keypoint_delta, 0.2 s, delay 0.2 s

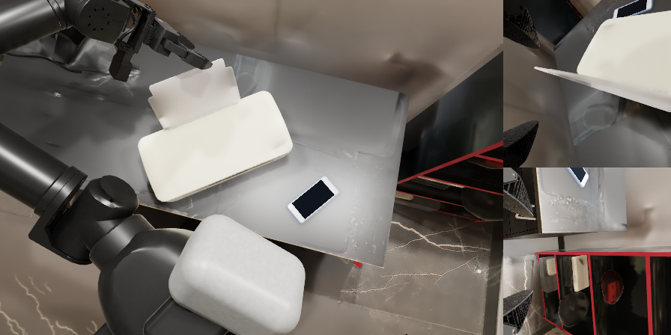R 415 894 -228, 30 59 75, 93 -2 -36, 92. L -121 816 467, 63 77 5, -54 39 74, 92. Camera 1102, 0 98 21, 100 0 0

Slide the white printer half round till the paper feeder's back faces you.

L533502496521492493476512470
